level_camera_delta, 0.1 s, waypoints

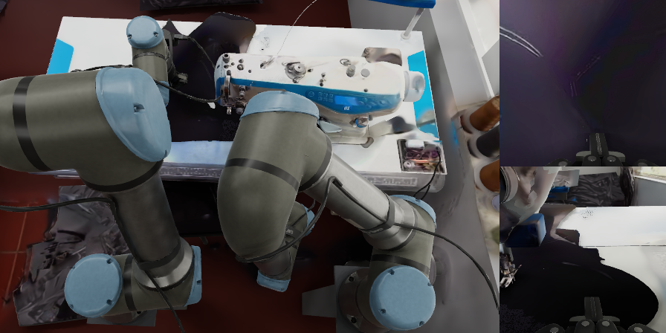R 46 950 489, 4 36 93, 100 1 -5, 0. L -223 949 616, 0 98 20, 100 1 -4, 0. Camera 967, 1 93 36, 100 -2 0

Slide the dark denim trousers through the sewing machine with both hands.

R500500525500500500501 L500505525500500500501
